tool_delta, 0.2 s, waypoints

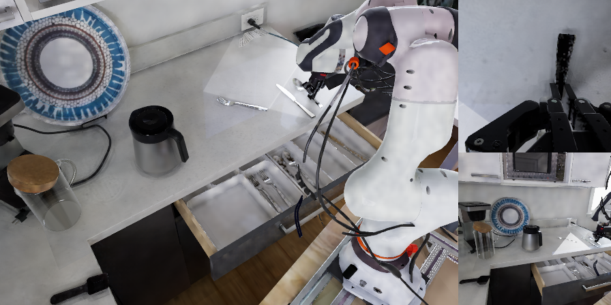R 318 921 1083, -8 99 12, -84 0 -55, 10. Camera 936, 0 76 65, 100 0 0

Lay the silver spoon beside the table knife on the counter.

R501501499500500500525
